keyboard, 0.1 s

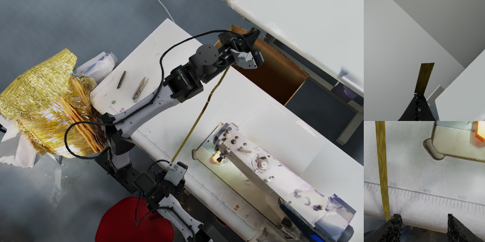R -19 1281 191, 34 75 56, 86 -1 -51, 44. L 202 827 513, 79 -8 61, 45 75 -48, 1. Camera 1341, 0 95 30, 100 0 0

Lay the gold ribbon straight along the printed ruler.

R> x1 L> r5 i1 x1
